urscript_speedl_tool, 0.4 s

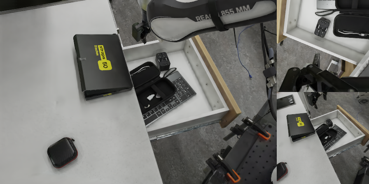R 52 509 504, 6 96 26, -79 20 -58, 81. Camera 632, 0 87 49, 100 0 0

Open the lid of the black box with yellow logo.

speedl(in_tool([0.006, 0.222, -0.052, 0.42, -0.51, -0.88]), a=5)
rq_move(0)
